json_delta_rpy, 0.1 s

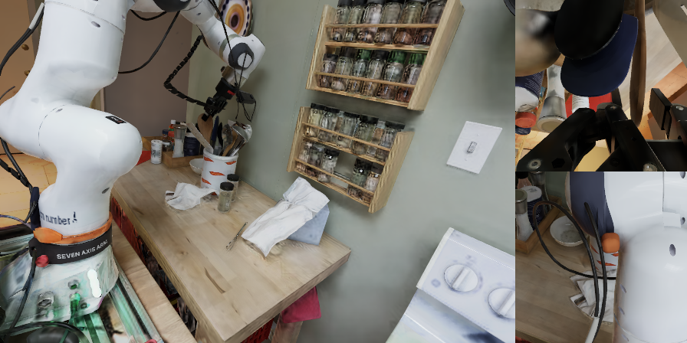R 503 331 295, -28 36 -89, -88 -47 8, 33. Camera -82 -529 495, 69 63 -36, 71 -68 18

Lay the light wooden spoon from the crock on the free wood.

{"arm": {"position": {"x": 0.2, "y": -0.3, "z": 0.0}, "rotation": {"roll": 0.1, "pitch": -0.3, "yaw": 0.1}}}
